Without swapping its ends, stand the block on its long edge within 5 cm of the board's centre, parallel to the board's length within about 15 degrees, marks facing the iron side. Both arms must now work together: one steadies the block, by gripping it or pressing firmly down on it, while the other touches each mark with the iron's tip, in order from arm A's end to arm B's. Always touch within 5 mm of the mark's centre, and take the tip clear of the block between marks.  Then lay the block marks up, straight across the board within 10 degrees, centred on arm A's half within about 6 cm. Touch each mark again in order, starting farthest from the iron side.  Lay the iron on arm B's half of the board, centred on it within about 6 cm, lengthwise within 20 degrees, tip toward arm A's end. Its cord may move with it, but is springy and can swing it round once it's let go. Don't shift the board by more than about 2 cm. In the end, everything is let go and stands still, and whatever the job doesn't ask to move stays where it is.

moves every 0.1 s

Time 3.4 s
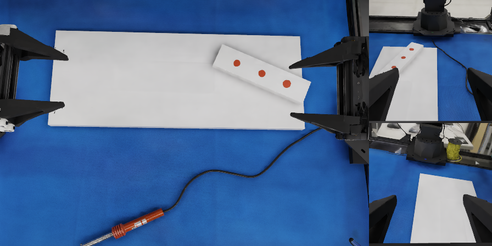C579 R544628287400506500499483599066 L458627291600507500500497400066

R498504503500501498500
R493516510498504492500
R487532521497508483500
R484547532495513476500
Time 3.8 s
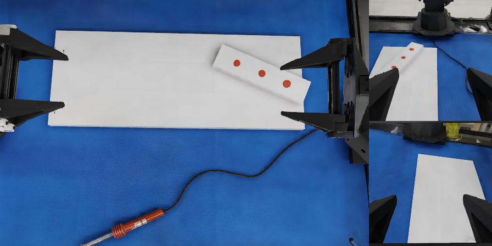C579 R542637291402521505502486599066 L458627291600507500500497400066

R484556541492517471500
R490564546490519468500
R498567548488520466500
R506566545486520467500
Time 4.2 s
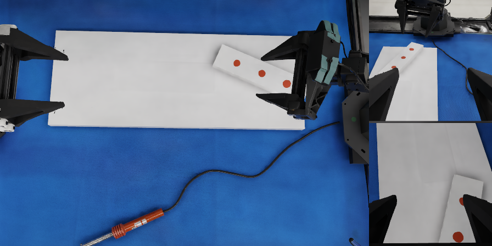C579 R540663306423561519520494598066 L458627291600507500500497400066

R513561539486519470500
R517552532487517474500
R515539524489514481500
R509522516493509489500
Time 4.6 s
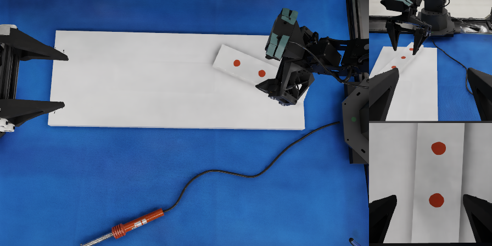C579 R547683315451585519537500593066 L458627291600507500500497400066

R502507510497505496500
R498498506
R495494505
R495493505
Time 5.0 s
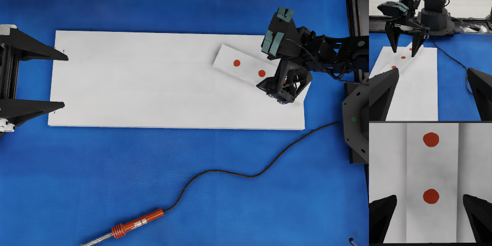C579 R548685316455587518539501592066 L458627291600507500500497400066

R496493504
R496493504
R497494503
R498495503
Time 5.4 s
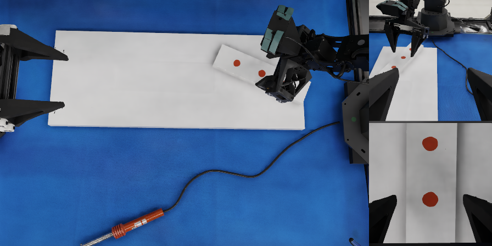C579 R547684316454587519540501592066 L458627291600507500500497400066

R499497502
R499498501
hold
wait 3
R501503500500500499500
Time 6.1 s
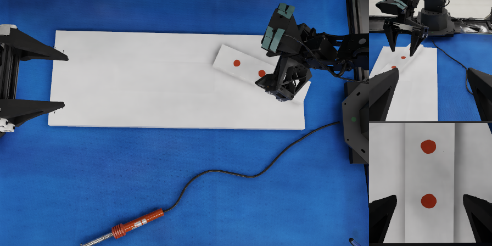C579 R547683317454586520540501592066 L458627291600507500500497400066

R502507499499500498500
R505515497498500495500
R507522497497499492500
R506520497497499493500
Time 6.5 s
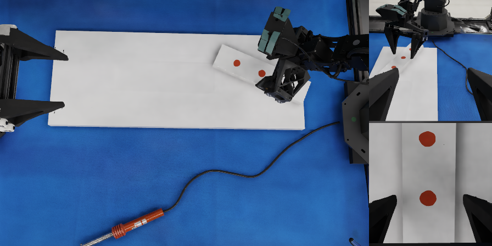C579 R548687316458589518540501592066 L458627291600507500500497400066

R506516497498500494500
R504510498499500496500
R502506499
R501504498
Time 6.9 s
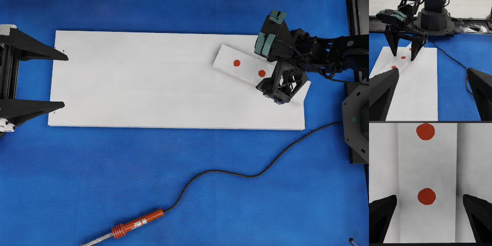C579 R549690316461590517541500591066 L458627291600507500500497400066

R502503498
R501503498499499499460
R502503498499499499460
R502503499499500499460
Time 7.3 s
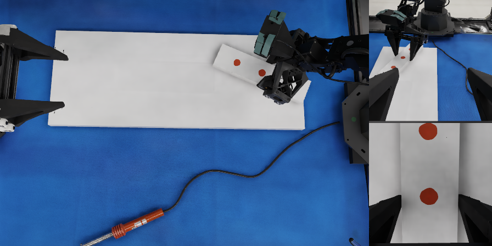C579 R549690316461590517540500592054 L458627291600507500500497400066

R502503499500500499460
R502503499500500499460
R502498499
R502493499
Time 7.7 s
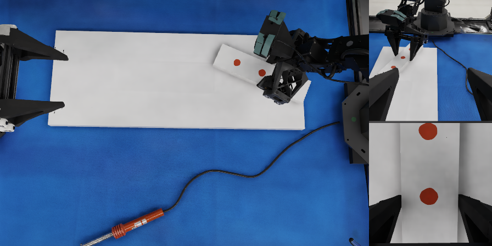C579 R549690316462591517540500591054 L458627291600507500500497400066

R497479498501499499490
R492466499504497500490
R482460497509495500490 L502506503497500501480
R476461496513493499490 L505511506494500501480
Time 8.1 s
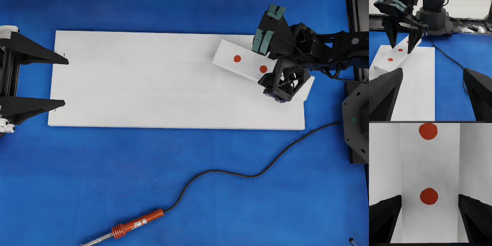C579 R547681315464591520539495592054 L459628291600507499500493400053

R476467496512492500490 L505512509495500501488
R474473496514491499490 L508520514493501502500
R470476496516492499490 L511527517490502503500
R475483495513492499490 L509525514493502503500
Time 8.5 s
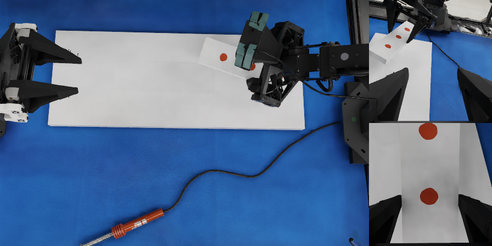C579 R538673314464588532530479593054 L462634296600509499501480402047

R474489495514492498490 L509527514491502503500
R471493497515492497490 L511529514486503502500
R474494496513492498490 L509525515487501502500
R473495494514492498490 L509524517486500502500
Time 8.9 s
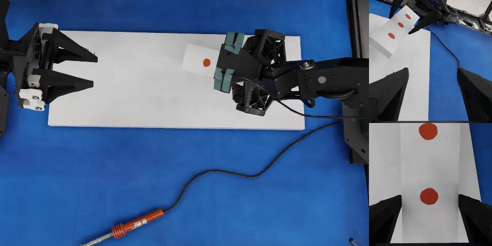C579 R530672312465584542521463591054 L466644301599512494499465406046

R471494495515492498490 L511528517485501502500
R475494495513493499490 L510522517487500501500
R473493495513492499490 L511520518487500500500
R473494496514493499490 L512521518487501500500
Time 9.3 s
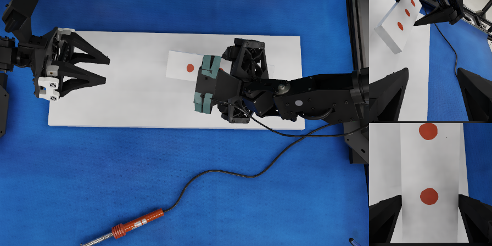C579 R522673311463577552512449585054 L469655305598515490499448415046

R475493496513493499490 L511517517488500500500
R478493495511494499490 L510514516490500500500
R481493497510495500490 L509511513492500499500
R484493498508496500490 L508510512494500499500
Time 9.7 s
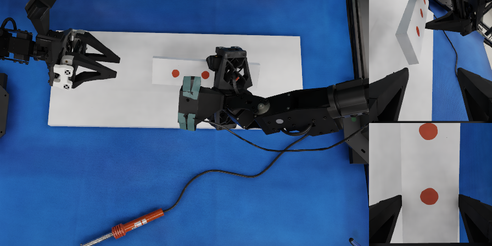C579 R515673309462571558504438578054 L472663310598515487500436423046

R486492497507497500490 L506507511495500499500
R487491498506498501490 L505504510496500499500
R490492498505498501490 L504502509497499499500
R491492498504498501490 L504501507498499499500
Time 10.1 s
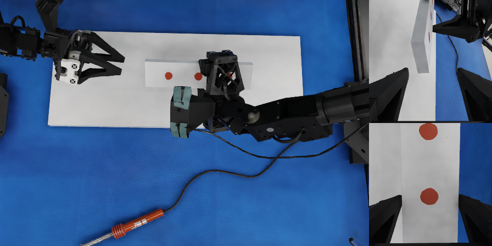C579 R512673309461568562501433575054 L474666312598516486501431427046

R491492499504498501490 L504501508498499498500
R491492498504498501490 L504501508498500498500
R492492498504498501490 L503500508
R494492499503498502490 L502497506
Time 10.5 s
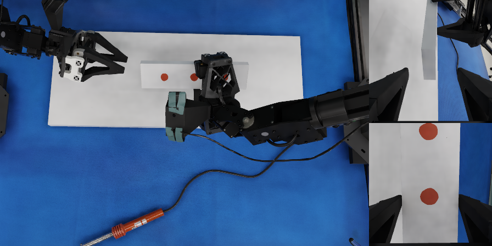C579 R510673308460566563499431572054 L475668313598515485500428430046

R496491499 L501495504
R497491500 L500495504
R498492499 L501494504
R498492499 L501494504
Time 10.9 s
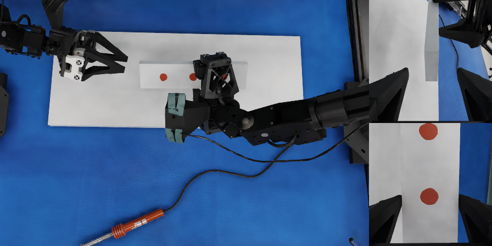C579 R509673308460566564499430571054 L475668314598515485500428430046

R498493499 L500495503
R498493500 L500496502
R499494500 L500496501
R499495500 L500497500
